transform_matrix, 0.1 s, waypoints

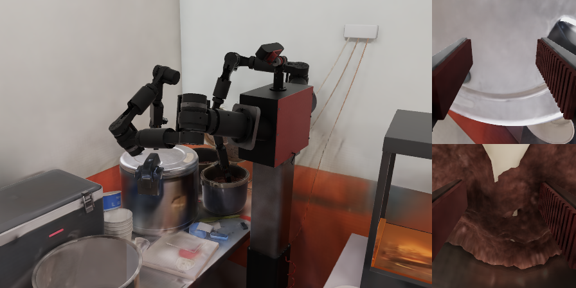R 282 -178 137, -15 -15 -98, 74 -68 -1, 58. L 469 170 423, 21 -8 -97, -81 55 -22, 53. Camera -763 1386 1045, 55 -76 -34, -81 -59 0
right matrix: 0.661 0.736 -0.150 0.282 0.720 -0.677 -0.152 -0.178 -0.214 -0.007 -0.977 0.137; gripper: 0.058
left matrix: -0.551 -0.807 0.213 0.469 -0.833 0.547 -0.084 0.170 -0.049 -0.224 -0.973 0.423; gripper: 0.053

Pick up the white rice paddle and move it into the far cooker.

right matrix: 0.662 0.734 -0.151 0.283 0.719 -0.679 -0.152 -0.177 -0.214 -0.008 -0.977 0.137; gripper: 0.059
left matrix: -0.582 -0.786 0.211 0.469 -0.812 0.577 -0.088 0.165 -0.052 -0.222 -0.974 0.421; gripper: 0.055
